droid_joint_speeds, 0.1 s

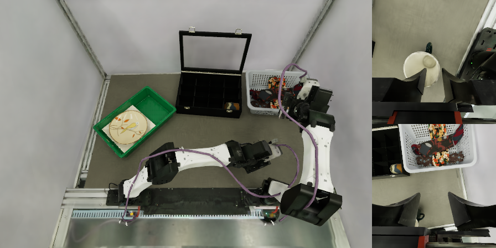R joints -19 66 65 -41 -7 -5, 301 -392 242, 73 -14 -67, -20 -98 -1, 75. L joints -78 130 111 -33 -7 -2, 136 -243 102, 25 -58 -77, -94 -32 -7, 41. Camera -147 12 958, 49 3 -87, 0 -100 -4

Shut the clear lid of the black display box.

[0.00, 0.00, 0.00, 0.00, 0.00, 0.00, 0.16, 0.00, -0.17, 0.26, -0.36, 0.04, 0.00, 0.54]
